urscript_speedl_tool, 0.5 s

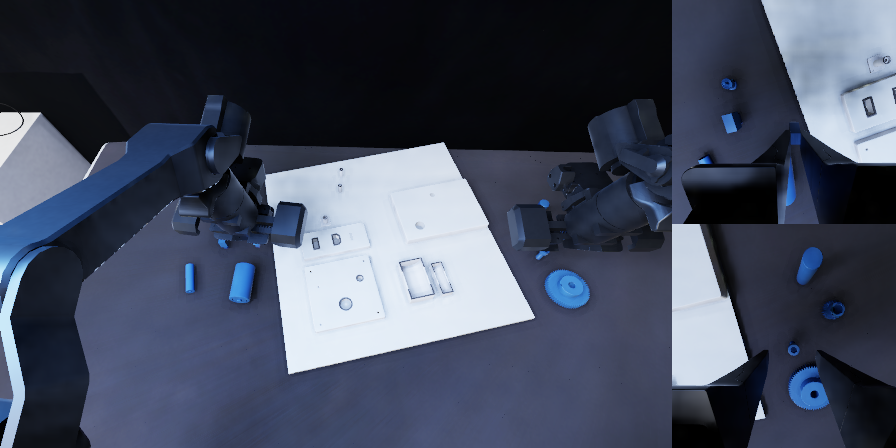R 321 482 255, 0 98 21, 100 0 -3, 43. L -152 476 276, 3 98 19, 99 0 -16, 6. Camera 538, -3 85 53, 100 4 0

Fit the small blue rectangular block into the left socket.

speedl(in_tool([0.000, 0.000, 0.000, 0.00, 0.00, 0.00]), a=5) # right
rq_move(126) # right
speedl(in_tool([0.018, 0.063, 0.011, 0.01, -0.04, -0.24]), a=5) # left
rq_move(255) # left
